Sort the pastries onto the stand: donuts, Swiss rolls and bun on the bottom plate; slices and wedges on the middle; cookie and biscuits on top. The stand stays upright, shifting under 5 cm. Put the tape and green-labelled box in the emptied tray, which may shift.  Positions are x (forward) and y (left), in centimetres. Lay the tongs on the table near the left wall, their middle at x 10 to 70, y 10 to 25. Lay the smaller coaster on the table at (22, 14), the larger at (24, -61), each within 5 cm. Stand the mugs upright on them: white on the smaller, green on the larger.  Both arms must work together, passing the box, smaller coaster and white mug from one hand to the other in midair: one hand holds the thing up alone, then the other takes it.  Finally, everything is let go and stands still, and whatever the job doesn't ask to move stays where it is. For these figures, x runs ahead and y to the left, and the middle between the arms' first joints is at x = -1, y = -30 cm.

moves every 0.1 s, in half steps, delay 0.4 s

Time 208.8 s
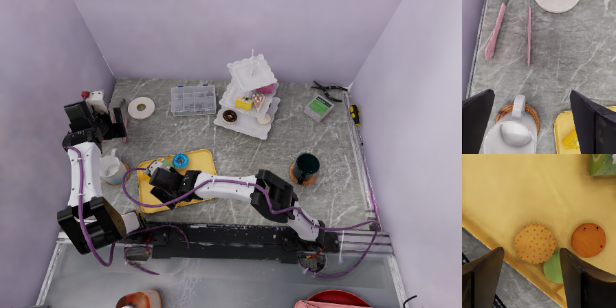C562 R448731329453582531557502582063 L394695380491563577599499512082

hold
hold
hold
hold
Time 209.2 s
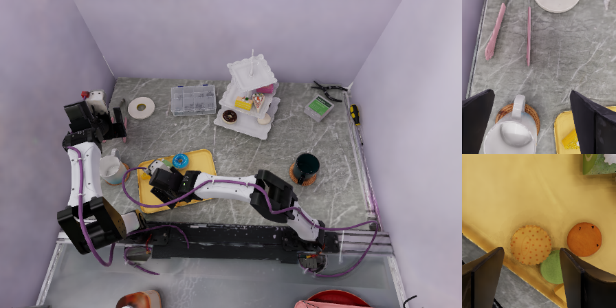C562 R449731330454582533559501581063 L394695380491563577599499512082

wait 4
R496504500
R494508500500500504500
R492518502
R494526502
R500532502
R508538500
R514540499
R518542497498500494500
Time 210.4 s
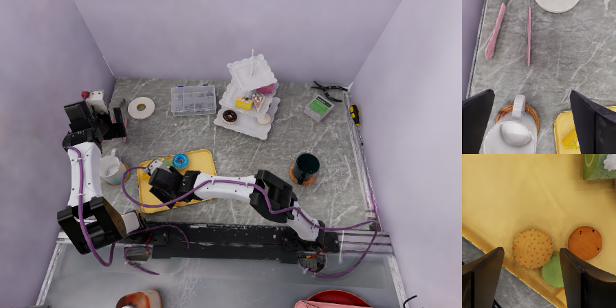C562 R447731331451581534558502581063 L394695380491563577599499512082

R518542497498500492500
R518540497498500492500
R520538497498500492500
R520534497498500492500
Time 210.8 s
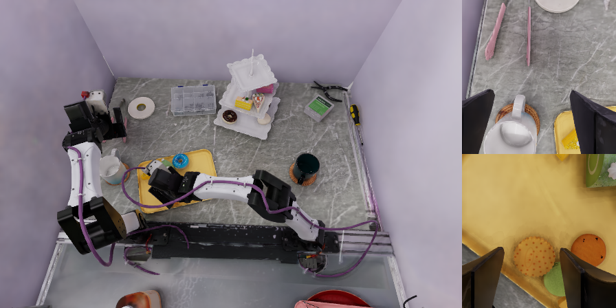C562 R446733331450580534558502581063 L394695380491563577599499512082

R520530497498500494500
R520528497498500494500
R520528497498500492500
R520526497498500492500
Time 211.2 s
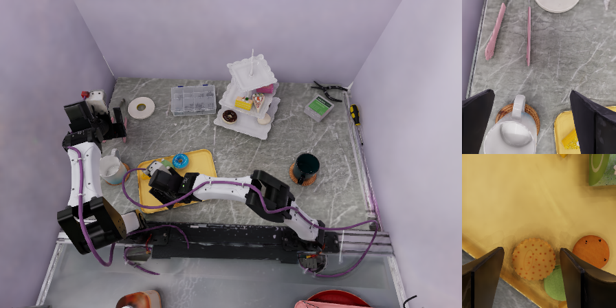C562 R446735331451580534558502581063 L394695380491563577599499512082

R520526497498500494500
R518524497498500494500
R514518497
R504504500
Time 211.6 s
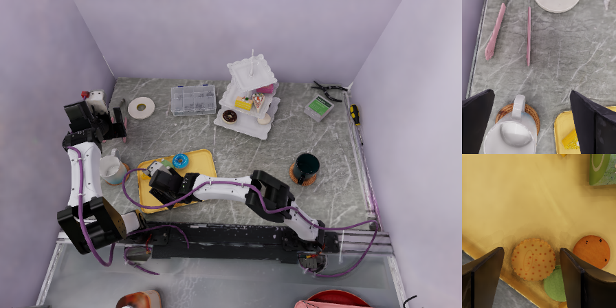C562 R446735331451580534558502581063 L394695380491563577599499512082

R504504500
R504504500
R504504500
R504504500
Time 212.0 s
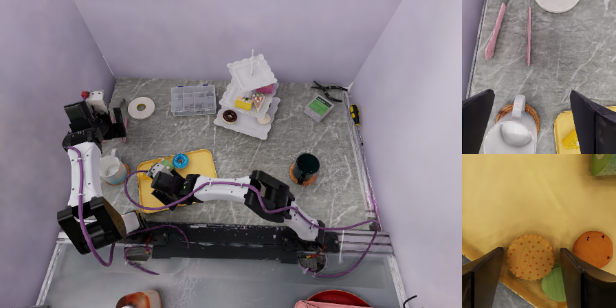C562 R447738330453582533559501581063 L394695380491563577599499512082

R504504500
R504504500
R504504500
R504504500
R504504500
R504504500498500498474
R504504500500500498474
R506504500500500498481
R506504500498500496491
R506504500498500496491
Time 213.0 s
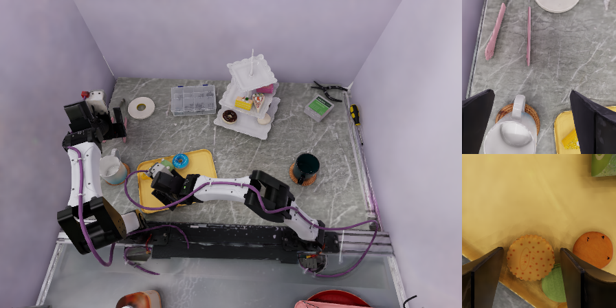C562 R447738331452581534559501581057 L394695380491563577599499512082

R506504500498500496491
R510498495
R514492495498498492490
R512478495498498494490
R512464495498500494490
R508454496
R502446498500500498490
R498448502
R490448505502500506490
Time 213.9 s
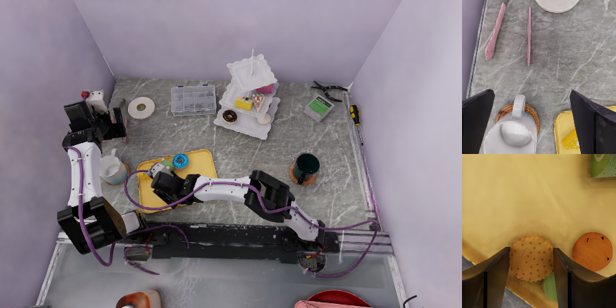C562 R447738330453581533559501581048 L394695380491563577599499512082

R486448507503500510490
R484448507503500510490
R484448505505500510490
R484448505505500510490
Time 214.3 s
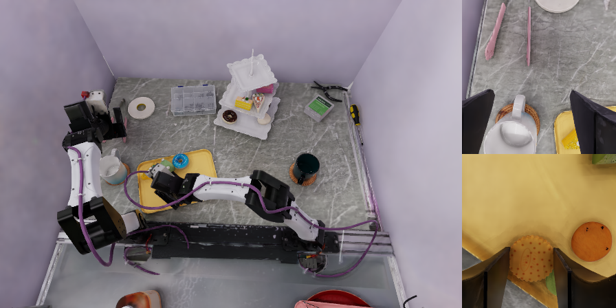C562 R450738329457585531558500581048 L394695380491563577599499513082

R484448505505500510490
R482450509505500512490
R480454509505500514490
R482466507505500512490
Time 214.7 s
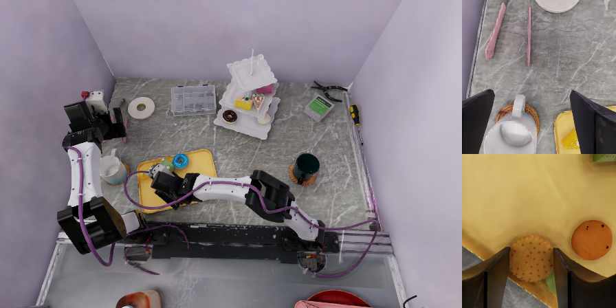C562 R450738329458585531558500581048 L394695380491563577599499513082

R488486505502500506490
R490502505
R494508504
R496512502
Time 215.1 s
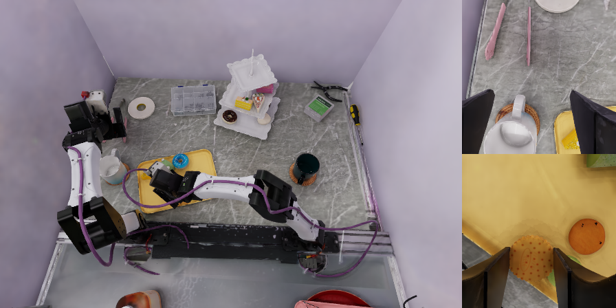C562 R449731329454583532558501581048 L394695380491563577599499513082

R498514502
R498514502
R500514500
R502514500
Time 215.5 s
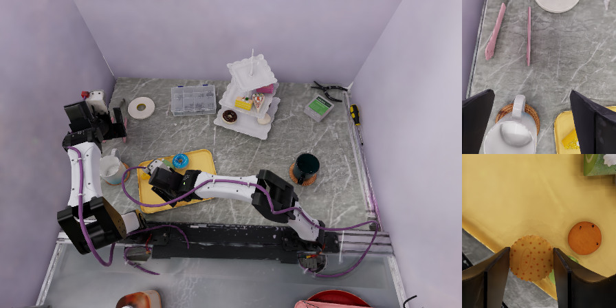C562 R448730330453582532558502581048 L394695380491563577599499513082

R502514500
R502514500
R502514500
R502510500
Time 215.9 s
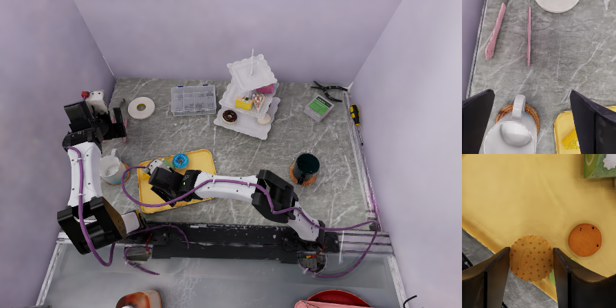C562 R448729330452582532558502582048 L394695380491563577599499513082

hold
hold
hold
hold
R515490509500496498490
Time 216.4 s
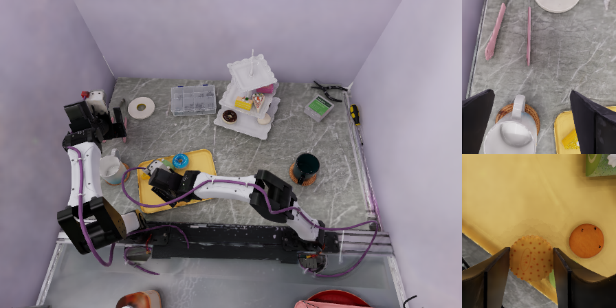C562 R448731330453583532558501581048 L394695380491563577599499513082

R527484518498492494490
R544470534496490494490
R559454549494492496490
R567438554494492498490
R584416559494492500490
R598404560494490500490
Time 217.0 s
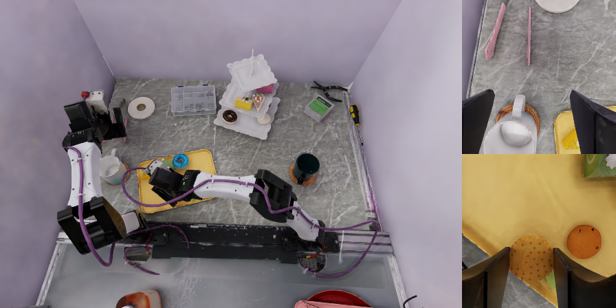C562 R449732332454583531556500583048 L394695380491563577599499513082

R603416548492488500490
R602432536492488498490
R595450520490488497490
R572472500490488495490
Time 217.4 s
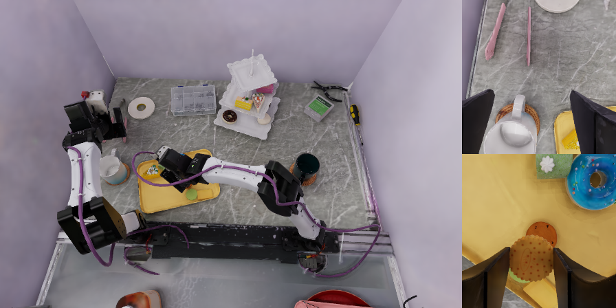C562 R458723345454583531556501583048 L394695380491563577599499513082

R581462507492492498490
R597446522492496502490
R609424550498506508490
R608406572505514516490
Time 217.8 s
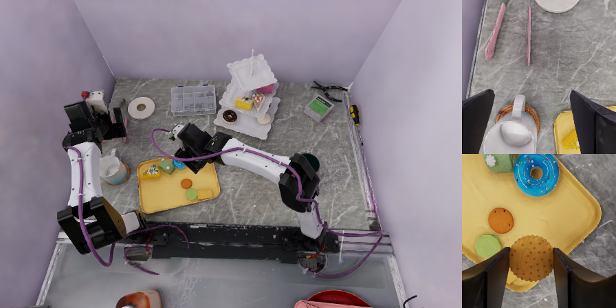C562 R470712355452582530555502583048 L394695380491563577599499513082

R598404574509518520490
R586408569511518519490
R584408565513518519490
R584398567517518521490
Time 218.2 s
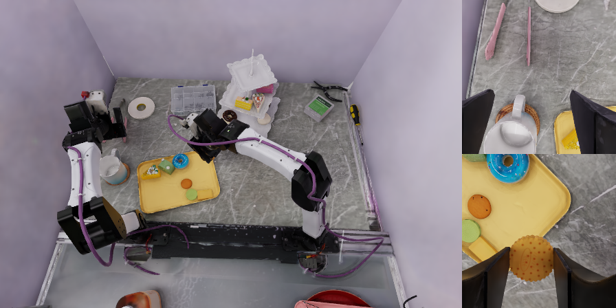C562 R483703366451581534560502580048 L394695380491563577599499513082

R588388563521520523490
R592378561523520523490
R595376557525520523490
R595376555527518520490
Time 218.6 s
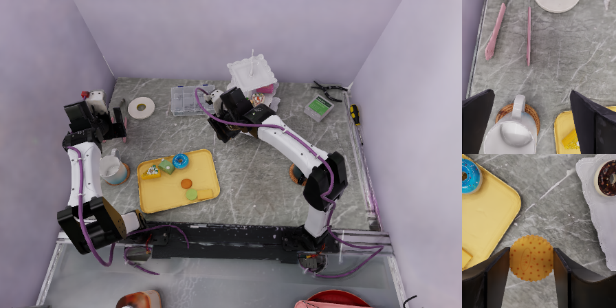C562 R498694379452575545570502571048 L394695380491563577599499513082

R585396547523514515490
R571412544521510513490
R556426539519506509490
R550440541513504509490
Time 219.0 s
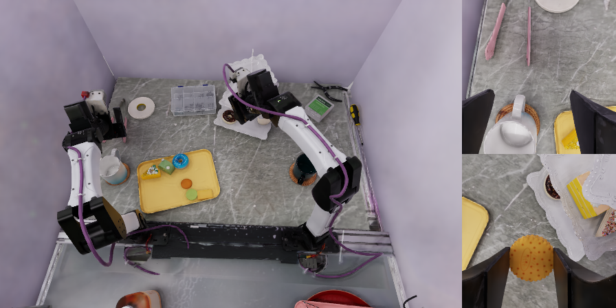C562 R514680391454566560580501560048 L394695380491563577599499513082

R549450549507504510490
R545460555503502510490
R538482562498502508490
R530496564494502506490
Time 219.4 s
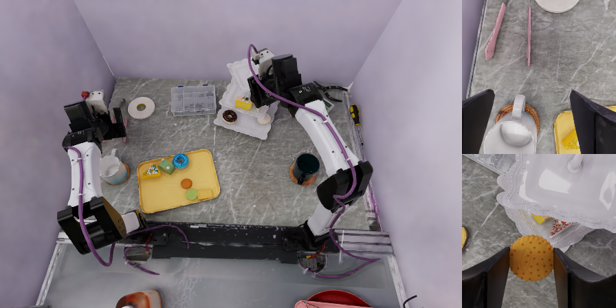C562 R526669400458557570585498553048 L394695380491563577599499513082

R515502545494498506490
R492506543496496506490
R478510533496494504490
R474504528498494504490
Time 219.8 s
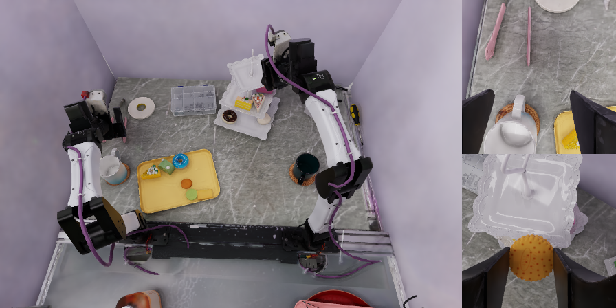C562 R534661412460552576588498547048 L394695380491563577599499513082

R473510526500494506490
R475518515500494506490
R477512509500494506490
R476518507500494506490
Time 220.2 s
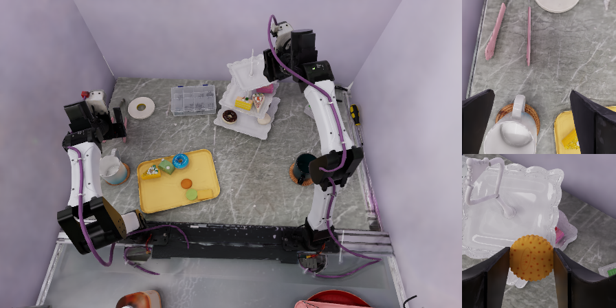C562 R534661421461550577589499546048 L394695380491563577599499513082

R478530503496494504490
R478538501494494504490
R478538497494494504490
R480528495496494504490
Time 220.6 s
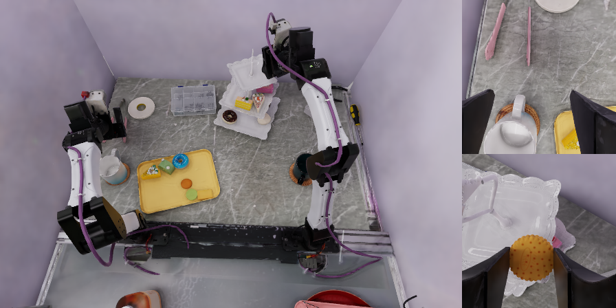C562 R534662423460549577589498546048 L394695380491563577599499513082

R480522493496494504490
R479514489498494504490
R479512489498494504490
R481512487498494504490
